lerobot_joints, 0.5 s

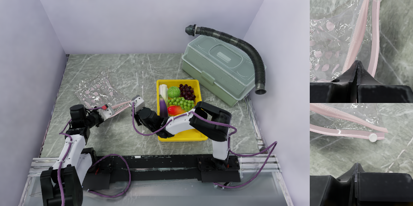R joints 66 109 49 37 22 8, 254 106 62, 70 61 -37, 67 -75 2, 0. L joints 8 47 12 -1 37 56, 255 257 73, 72 -52 -46, -69 -54 -47, 2. Camera -206 22 942, 51 -2 -86, -2 -100 1
{"right_j1.pos": 65.7, "right_j2.pos": 109.1, "right_j3.pos": 48.5, "right_j4.pos": 36.9, "right_j5.pos": 22.3, "right_j6.pos": 7.7, "right_grip.pos": 0, "left_j1.pos": 7.9, "left_j2.pos": 46.5, "left_j3.pos": 12.0, "left_j4.pos": -1.4, "left_j5.pos": 37.3, "left_j6.pos": 55.7, "left_grip.pos": 2}

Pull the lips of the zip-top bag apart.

{"right_j1.pos": 66.2, "right_j2.pos": 125.6, "right_j3.pos": 57.0, "right_j4.pos": 51.6, "right_j5.pos": 27.9, "right_j6.pos": 7.2, "right_grip.pos": 0, "left_j1.pos": 8.4, "left_j2.pos": 47.1, "left_j3.pos": 12.0, "left_j4.pos": -3.0, "left_j5.pos": 41.2, "left_j6.pos": 57.8, "left_grip.pos": 0}
